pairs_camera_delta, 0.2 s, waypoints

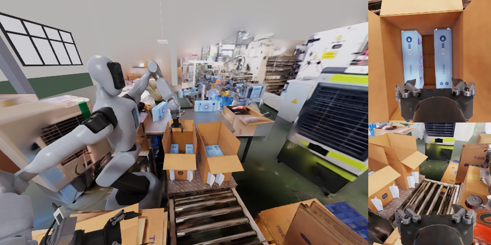R -140 364 386, 69 33 65, 53 39 -76, 90. L -66 113 1069, 6 88 47, -100 4 4, 89. Camera 682, 0 -88 -47

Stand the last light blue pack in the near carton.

L: position x=+19 y=-61 z=-25 rotation rx=+0.2 ry=+1.4 rz=-2.7 grip=+1
